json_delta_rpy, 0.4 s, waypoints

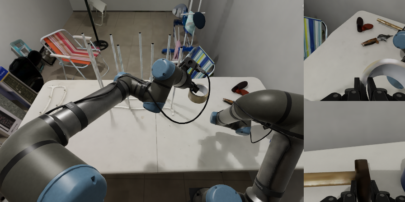R 437 -820 44, -11 -86 -50, -99 13 -1, 23. L 483 -250 365, 40 -61 -68, -83 -56 1, 15. Camera -60 -19 927, 62 -2 -78, -2 -100 1

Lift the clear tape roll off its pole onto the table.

{"right": {"position": {"x": -1.8, "y": 0.0, "z": -19.4}, "rotation": {"roll": 0.2, "pitch": 0.3, "yaw": 0.0}, "grip": 0.00}, "left": {"position": {"x": -4.3, "y": -28.8, "z": -19.8}, "rotation": {"roll": 0.1, "pitch": 0.0, "yaw": 0.1}, "grip": 0.00}}
